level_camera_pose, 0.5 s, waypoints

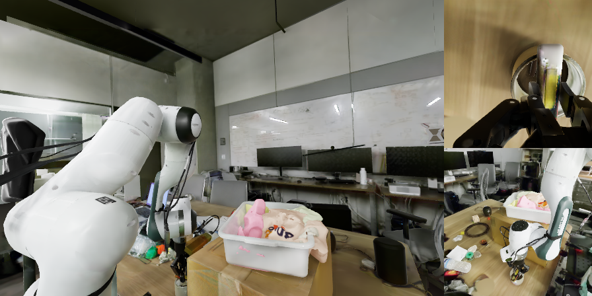R -186 537 794, 0 100 1, -51 1 -86, 24. Camera 602, 0 -1 100, 100 5 0
R453634449500600501449501414024

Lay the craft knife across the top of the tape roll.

R453634449501600500449500414066
